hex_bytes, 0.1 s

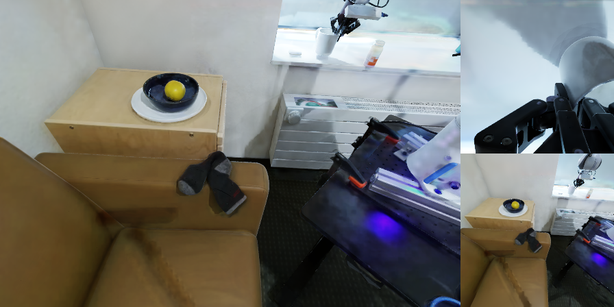R 502 338 1084, -2 96 28, -100 -3 4, 7. Camera 427, 4 72 70, 100 -6 0

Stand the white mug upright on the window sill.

800800800800800800FFF
